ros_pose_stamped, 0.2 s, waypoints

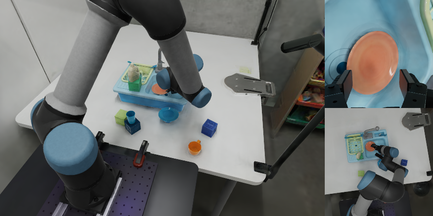R 606 -81 100, 37 51 -78, 46 63 63, 52. Camera -228 -294 792, 68 19 -71, 26 -96 0
pose: {position: {x: 0.6059, y: -0.0812, z: 0.0995}, orientation: {x: 0.292, y: 0.897, z: 0.317, w: 0.102}}
gripper: {position: 0.0522}

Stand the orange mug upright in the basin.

pose: {position: {x: 0.5979, y: -0.0915, z: 0.1495}, orientation: {x: 0.293, y: 0.896, z: 0.316, w: 0.104}}
gripper: {position: 0.0524}
